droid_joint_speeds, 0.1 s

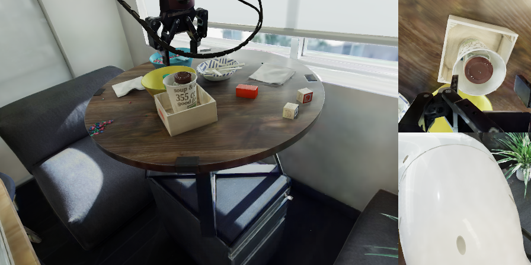R joints 5 11 -23 -103 12 111 -103, 580 -138 172, -3 12 -99, -99 16 5, 72. Camera 234 -586 366, 51 62 -59, 71 -70 -11

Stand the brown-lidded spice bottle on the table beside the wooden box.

[0.00, -0.01, 0.01, -0.01, -0.01, 0.01, 0.00, 0.18]
